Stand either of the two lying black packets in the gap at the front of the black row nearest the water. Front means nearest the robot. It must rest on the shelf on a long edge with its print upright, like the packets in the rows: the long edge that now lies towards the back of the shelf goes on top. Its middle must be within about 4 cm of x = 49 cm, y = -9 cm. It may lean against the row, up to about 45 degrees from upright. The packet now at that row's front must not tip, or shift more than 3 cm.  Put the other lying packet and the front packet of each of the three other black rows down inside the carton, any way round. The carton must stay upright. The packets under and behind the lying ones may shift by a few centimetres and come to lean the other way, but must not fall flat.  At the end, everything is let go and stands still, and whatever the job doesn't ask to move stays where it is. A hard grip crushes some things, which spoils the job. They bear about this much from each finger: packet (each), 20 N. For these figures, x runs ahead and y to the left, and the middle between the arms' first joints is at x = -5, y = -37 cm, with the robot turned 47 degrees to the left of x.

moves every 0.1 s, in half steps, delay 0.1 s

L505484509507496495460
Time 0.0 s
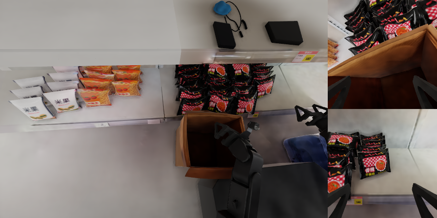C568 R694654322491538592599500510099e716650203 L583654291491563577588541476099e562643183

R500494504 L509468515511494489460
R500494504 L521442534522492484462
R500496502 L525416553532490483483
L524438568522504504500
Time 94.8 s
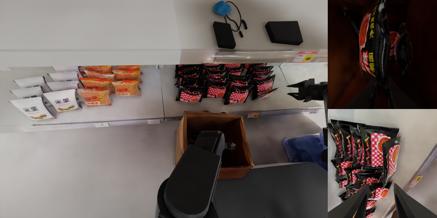C568 R685660347480585549533553422040e706637258 L564677273509599504492505400016e518576236

L500514500
L500514502
L500514500
L500514500
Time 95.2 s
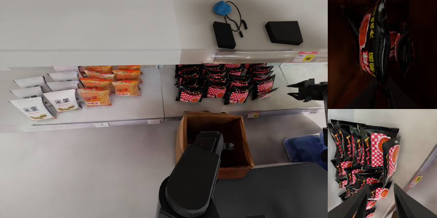C568 R685660347480585549533553422040e706637258 L565679273509599504492505400016e519577237

L498516500
L498514500
L498514500
L498514500
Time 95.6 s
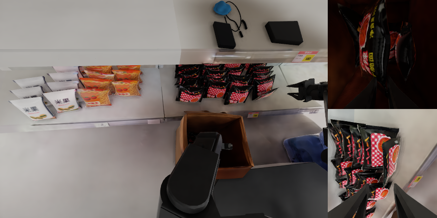C568 R685660347480585549533553422040e706637258 L565682273509599504492505400016e519579238

L500514500
L500514498
L500514500
L498514500
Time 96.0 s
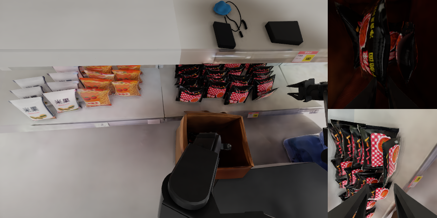C568 R685660347480585549533553422040e706637258 L565685273509599504492505400016e520581239

L498514500
L498516498
L496518496
L500500500500500500500
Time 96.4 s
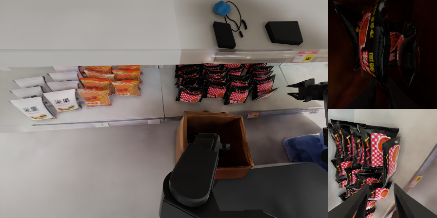C568 R685660347480585549533553422040e706637258 L565687274509599505492506400016e521582240

L500500500
hold
hold
L500498500500500500534
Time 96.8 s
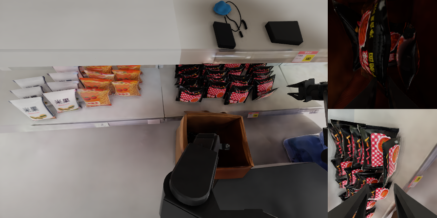C568 R685660347480585549533553422040e706637258 L565687274509599505492506400016e521582240

L500496500500500500534
L500494500500500500521
L500494500
L498476498
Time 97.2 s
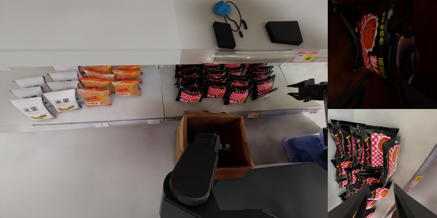C568 R685660347480585549533553422040e706637258 L565687274509599505492506400050e521581240

L498458500
L509416507
L501384510504498502500
L512358527510494505500
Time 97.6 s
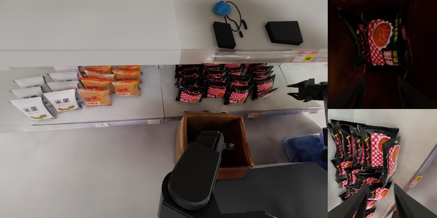C568 R685660347480585549533553422040e706637258 L565675274507600503493503400050e519576239

L529350535512494505500
L537358536512498503500
L529370529512498503500
L516406522510498505500
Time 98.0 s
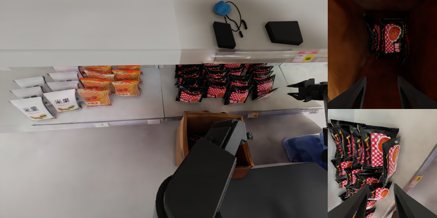C568 R685660347480585549533553422040e706637258 L571649279501600507499507400050e516566236

L511436513508498501500
L505468507
L502482504
L498486504
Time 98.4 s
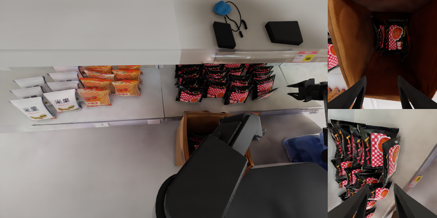C568 R685660347480585549533553422040e706637258 L572643281500600509499509400050e516562236

L498486504
L498486504
L498490502
L498496500
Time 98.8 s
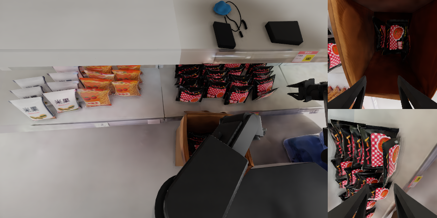C568 R685660347480585549533553422040e706637258 L572641281500599510499510401050e516562235

hold
hold
hold
hold
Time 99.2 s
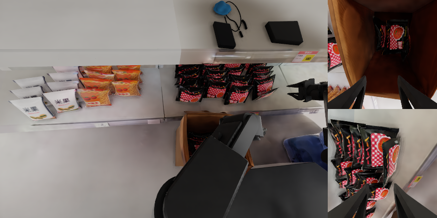C568 R685660347480585549533553422040e706637258 L572641281500599510499510401050e516562235

hold
hold
hold
hold
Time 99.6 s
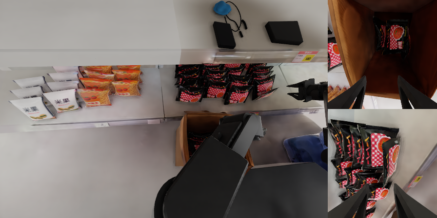C568 R685660347480585549533553422040e706637258 L572641281500599510499510401050e516562235

hold
hold
hold
hold
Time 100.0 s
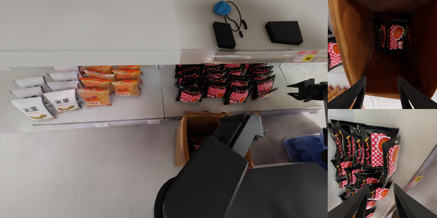C568 R685660347480585549533553422040e706637258 L572641281500599510499510401050e516562235

done
